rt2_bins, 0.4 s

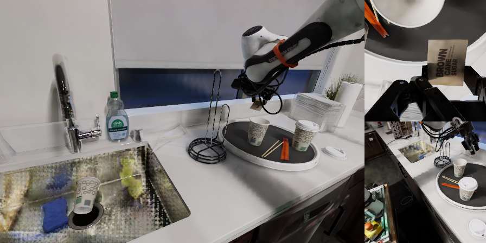R 742 -108 201, 19 -53 -83, 94 35 -1, 50. Camera 112 534 421, 85 -34 -40, -34 -94 7

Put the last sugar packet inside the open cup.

0 110 148 120 99 111 186 155
